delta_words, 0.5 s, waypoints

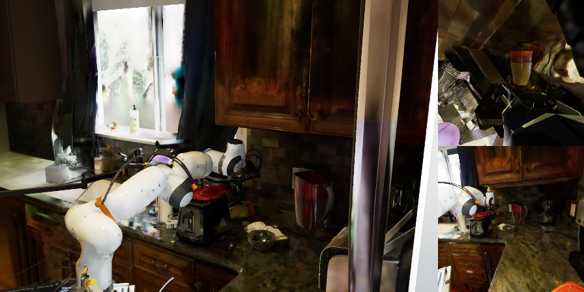R 96 701 1929, 6 93 35, 30 32 -90, 75. Camera 810, 0 22 98, 100 0 0

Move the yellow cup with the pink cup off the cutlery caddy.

R left 22 down 49 away 7 tipnear 1 cw 3 tipleft 6 open 1
